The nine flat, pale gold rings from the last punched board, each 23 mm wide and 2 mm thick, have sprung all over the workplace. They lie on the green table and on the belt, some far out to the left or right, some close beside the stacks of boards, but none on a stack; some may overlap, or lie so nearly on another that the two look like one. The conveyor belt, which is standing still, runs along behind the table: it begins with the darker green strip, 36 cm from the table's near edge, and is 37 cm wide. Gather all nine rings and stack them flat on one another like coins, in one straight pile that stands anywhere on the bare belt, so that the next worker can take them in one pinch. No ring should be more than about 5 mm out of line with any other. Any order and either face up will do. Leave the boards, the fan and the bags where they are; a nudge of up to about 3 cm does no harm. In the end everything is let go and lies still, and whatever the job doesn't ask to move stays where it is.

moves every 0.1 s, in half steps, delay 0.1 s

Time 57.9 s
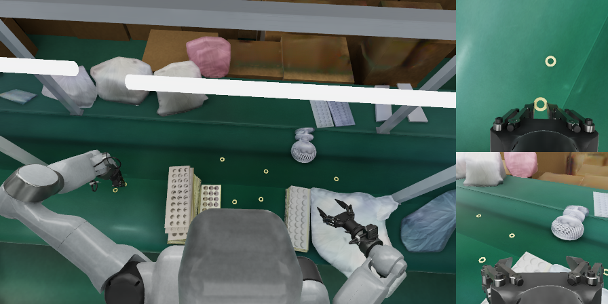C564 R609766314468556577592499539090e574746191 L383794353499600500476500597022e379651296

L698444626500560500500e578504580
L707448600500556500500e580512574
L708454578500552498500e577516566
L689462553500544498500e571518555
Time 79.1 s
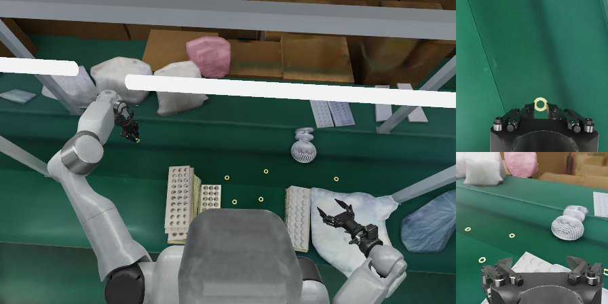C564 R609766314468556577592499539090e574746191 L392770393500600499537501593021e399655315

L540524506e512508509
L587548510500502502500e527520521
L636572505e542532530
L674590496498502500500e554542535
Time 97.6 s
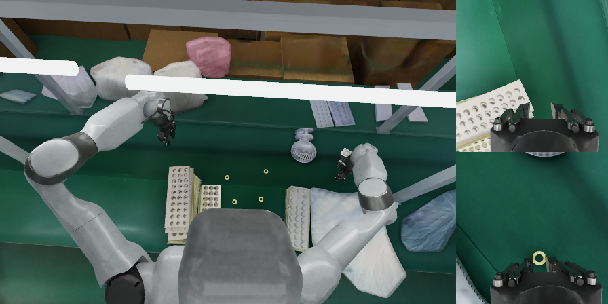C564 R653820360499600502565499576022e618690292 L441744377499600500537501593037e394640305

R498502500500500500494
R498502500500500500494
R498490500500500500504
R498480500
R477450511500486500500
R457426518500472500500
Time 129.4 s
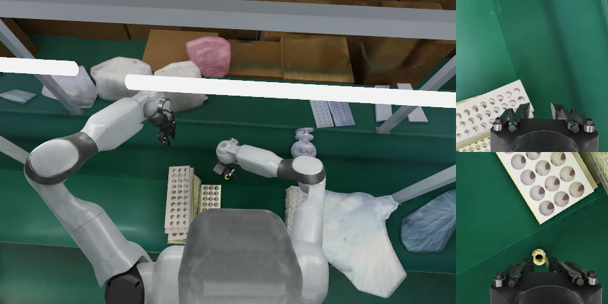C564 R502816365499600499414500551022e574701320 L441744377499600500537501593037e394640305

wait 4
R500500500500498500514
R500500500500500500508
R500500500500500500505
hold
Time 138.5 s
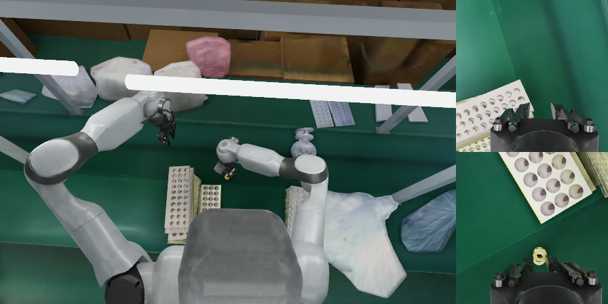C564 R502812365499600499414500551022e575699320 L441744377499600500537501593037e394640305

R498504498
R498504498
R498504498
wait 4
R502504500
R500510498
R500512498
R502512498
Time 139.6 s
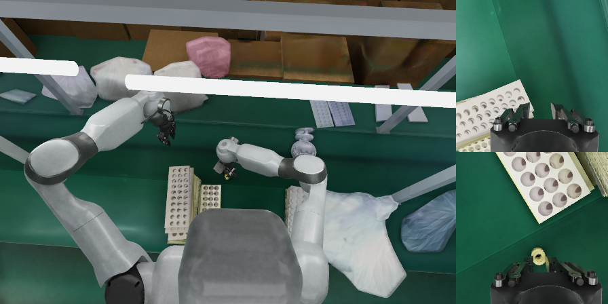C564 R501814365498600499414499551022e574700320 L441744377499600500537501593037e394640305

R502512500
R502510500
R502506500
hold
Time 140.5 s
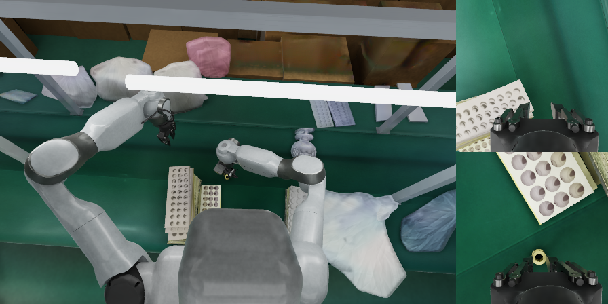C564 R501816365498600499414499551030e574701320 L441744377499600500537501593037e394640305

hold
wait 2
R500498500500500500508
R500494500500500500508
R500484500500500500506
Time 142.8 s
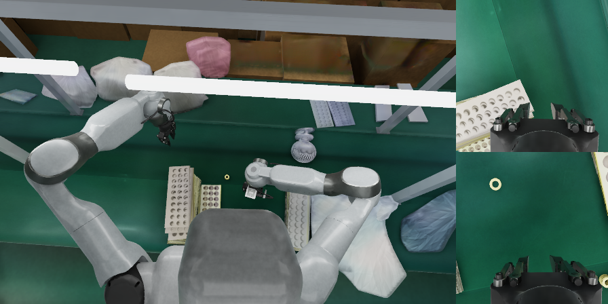C564 R535809327502600501404502529037e611687300 L441744377499600500537501593037e394640305

R548554297494514506500e570530407
R527524359494510504500e545516434
R509506435496504502500e521506469
R501500484
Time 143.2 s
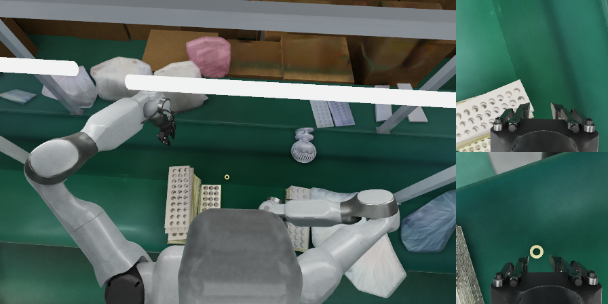C564 R542816299499600499406500535037e621692287 L441744377499600500537501593037e394640305

hold
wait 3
R498506500500500502495
R500510500500500500495
R504512498
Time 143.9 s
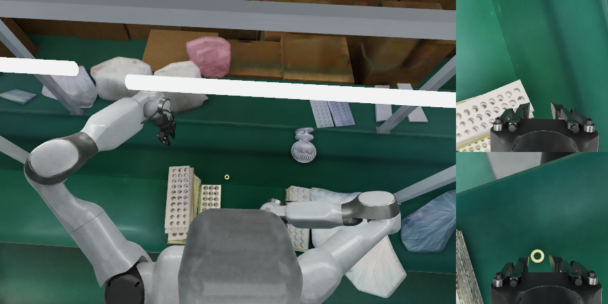C564 R542817299498600499406499535034e621693287 L441744377499600500537501593037e394640305

R502512500
R502514498
R502512500
R502508498
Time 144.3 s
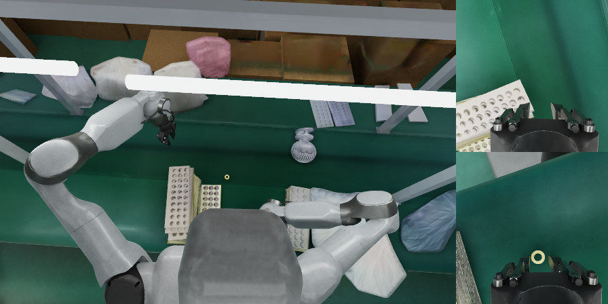C564 R542819299499600499406499535033e621694287 L441744377499600500537501593037e394640305

R502504500
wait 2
R502502500500500500493
R500500500500500500493
R502502500500500500495
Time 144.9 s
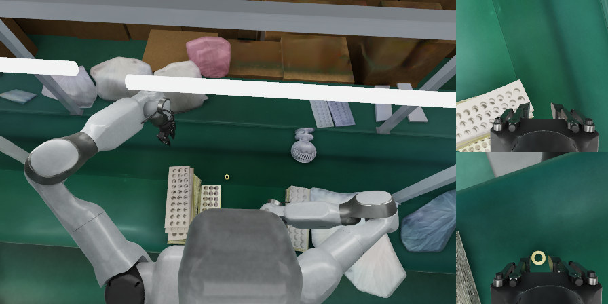C564 R542819299499600499406499535028e620694287 L441744377499600500537501593037e394640305

hold
R500502500500500500488
R500502500500500500489
R502502498500500500492
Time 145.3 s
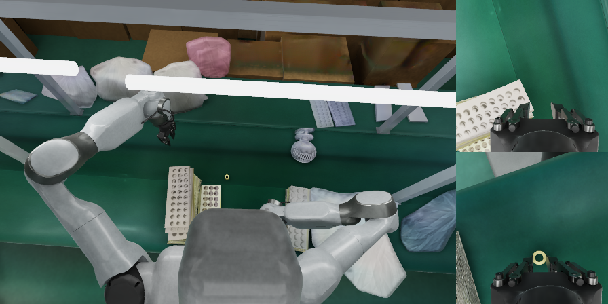C564 R542819299499600499406499535022e621694287 L441744377499600500537501593037e394640305

R502502498500500500494
R500502498500500500494
R500502498500500500494
R502490498500500500504
R502480498
R492458536500508500500
R482442575500514500500
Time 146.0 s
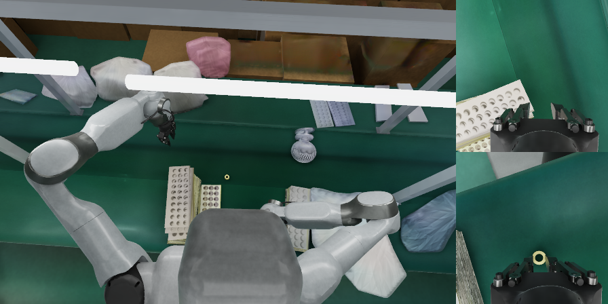C564 R542816298500600496407501537022e621692288 L441744377499600500537501593037e394640305

R475432609504516502500
R475434609504516502500
R483458571504508502500
R490482535
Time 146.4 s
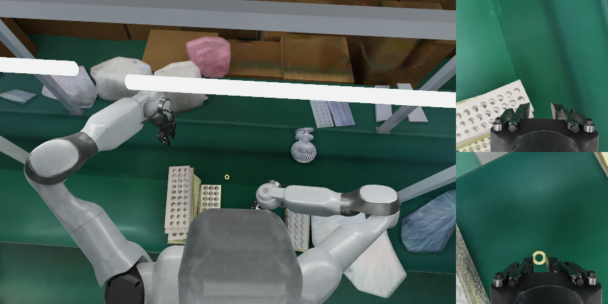C564 R539805317499600498411499546022e619689290 L441744377499600500537501593037e394640305

R496496504
hold
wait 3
R496500510e494502506
R491508530500500498500e481506523
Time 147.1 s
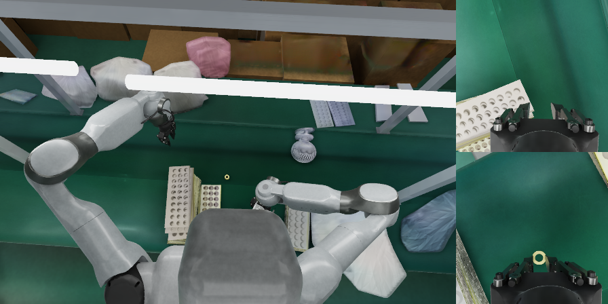C564 R538805317498600498411499546022e617689293 L441744377499600500537501593037e394640305

R483518561502502496500e464512542
R468526588502502496500e445516561
R453530602502500496500e427520572
R436526615502500496500e412524576
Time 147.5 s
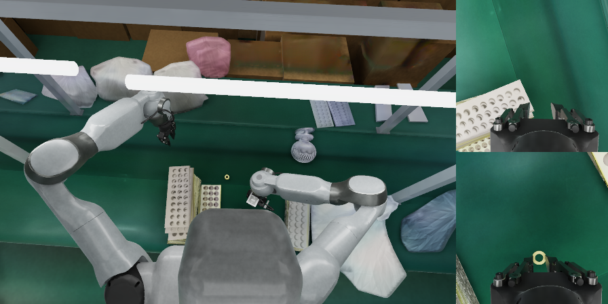C564 R534809333501600499412502547022e608691302 L441744377499600500537501593037e394640305

R417522614500502498500e400526575
R403516611502504502500e393524569
R395510599e393522559
R394506583500502504500e396522549
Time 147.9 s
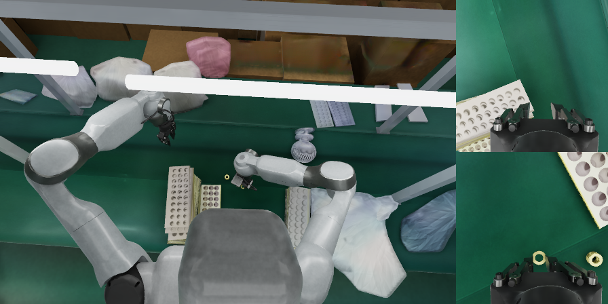C564 R517812355502600499413502549022e590695314 L441744377499600500537501593037e394640305

R403502563498502504500e410518536
R424500546500504504500e429514525
R449500527e457508514
R476502509e480504505
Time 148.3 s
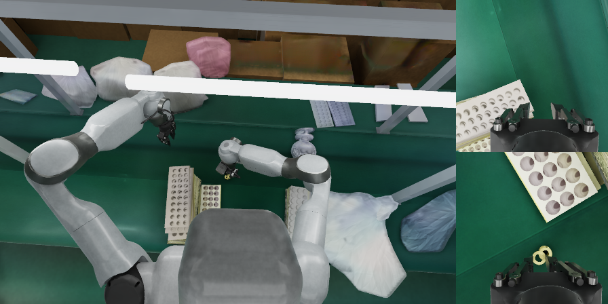C564 R502812365499600499414500551022e577698320 L441744377499600500537501593037e394640305

R494502500
hold
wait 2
R500508498
R500512500
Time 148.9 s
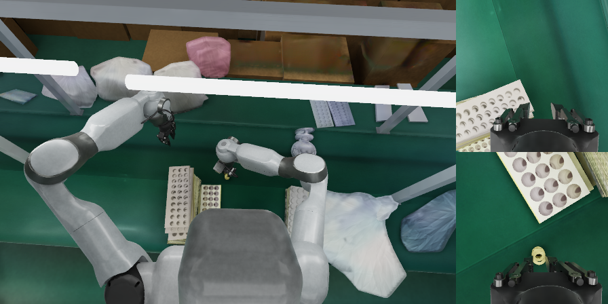C564 R501812365499600499414499551022e575698321 L441744377499600500537501593037e394640305

R500514500
R500512500
R500514498
R502512500
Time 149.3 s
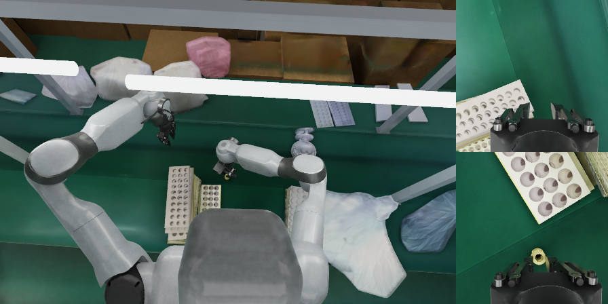C564 R501814365498600499414499551022e574699320 L441744377499600500537501593037e394640305

R502508500
R502504500
hold
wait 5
R500500500498500500514
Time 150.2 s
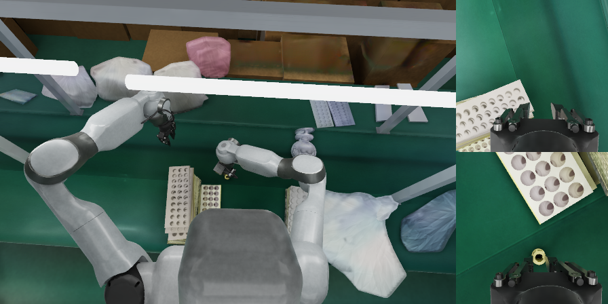C564 R501815365499600499414499551022e574700320 L441744377499600500537501593037e394640305

R500500500498500500508
R500500500500500500505
hold
hold
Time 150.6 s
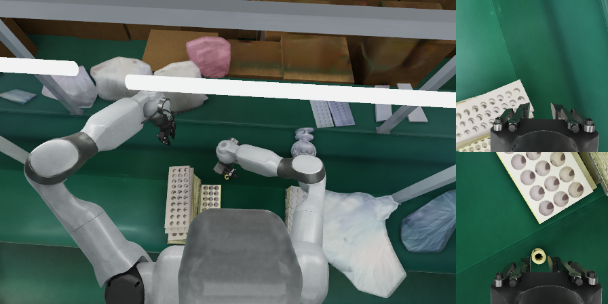C564 R501815365499600499414499551031e574700320 L441744377499600500537501593037e394640305

hold
R500496500500500500507
R500494500500500500507
R502484500500500500506
R502474502
R520454537
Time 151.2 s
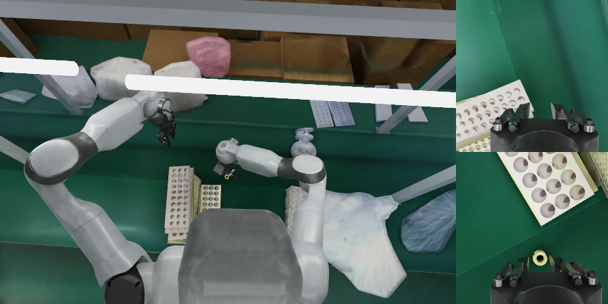C564 R502814364499600498414500550037e574698321 L441744377499600500537501593037e394640305

R537440570
R551432596
R553432594
R531458559
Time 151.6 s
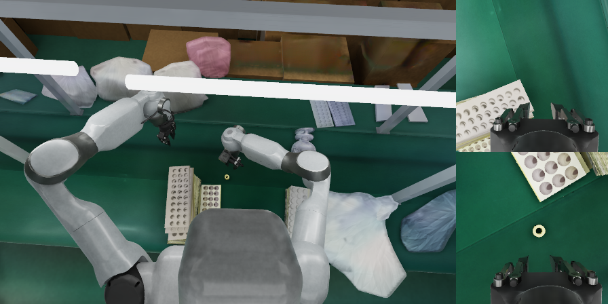C564 R509802377499600498413500550037e576693321 L441744377499600500537501593037e394640305

R513482525e498478504
Re498486502
R502498504
R496496504
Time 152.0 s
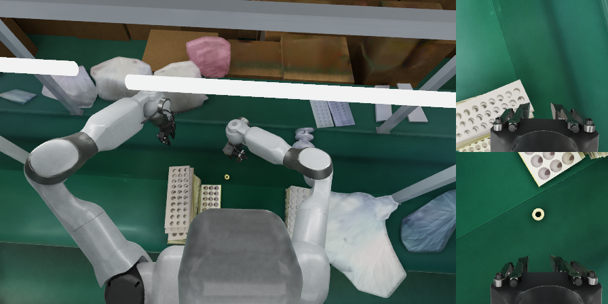C564 R512800380499600498414500551037e576690322 L441744377499600500537501593037e394640305

R498498502
hold
hold
hold
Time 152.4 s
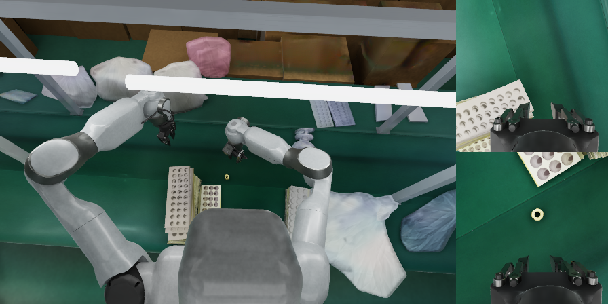C564 R511800381499600499414500551037e576690322 L441744377499600500537501593037e394640305

hold
hold
hold
hold
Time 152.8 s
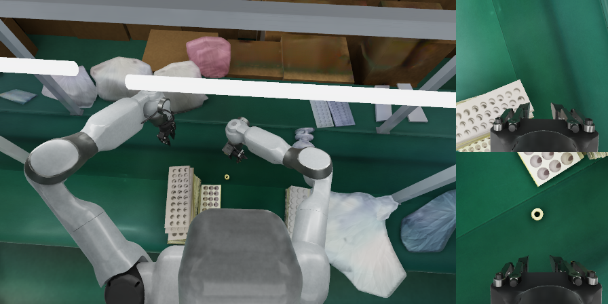C564 R511800381499600499414500551037e576690322 L441744377499600500537501593037e394640305

hold
hold
hold
hold
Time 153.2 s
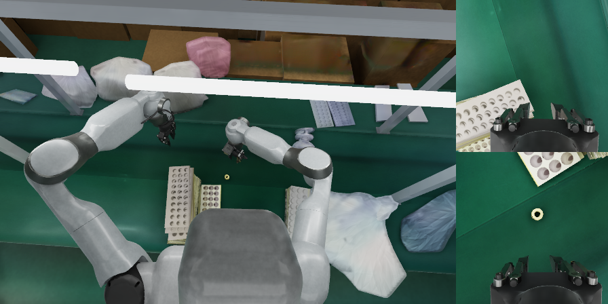C564 R511800381499600499414500551037e576690322 L441744377499600500537501593037e394640305

hold
hold
hold
hold
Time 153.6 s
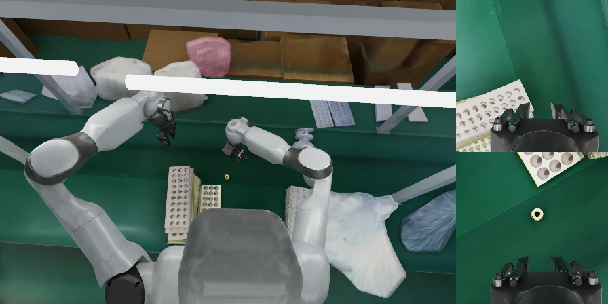C564 R511800381499600499414500551037e576690322 L441744377499600500537501593037e394640305

done
